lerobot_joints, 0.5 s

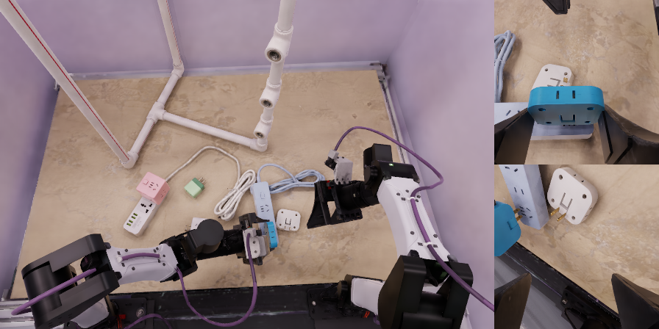R joints -11 80 53 -65 -36 -22, 191 -248 101, 7 58 -81, 21 -81 -55, 81. L joints -64 100 34 50 15 18, 163 -112 84, 16 -95 -26, -97 -10 -22, 65. Camera -9 -49 909, 41 -2 -91, -5 -100 0
{"right_j1.pos": -10.6, "right_j2.pos": 79.7, "right_j3.pos": 52.7, "right_j4.pos": -65.2, "right_j5.pos": -35.6, "right_j6.pos": -21.9, "right_grip.pos": 91, "left_j1.pos": -63.9, "left_j2.pos": 99.6, "left_j3.pos": 34.3, "left_j4.pos": 49.9, "left_j5.pos": 15.4, "left_j6.pos": 18.1, "left_grip.pos": 73}

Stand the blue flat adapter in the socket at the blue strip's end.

{"right_j1.pos": -10.6, "right_j2.pos": 79.7, "right_j3.pos": 52.7, "right_j4.pos": -65.2, "right_j5.pos": -35.6, "right_j6.pos": -21.9, "right_grip.pos": 91, "left_j1.pos": -63.6, "left_j2.pos": 101.2, "left_j3.pos": 33.4, "left_j4.pos": 52.3, "left_j5.pos": 15.4, "left_j6.pos": 18.1, "left_grip.pos": 58}
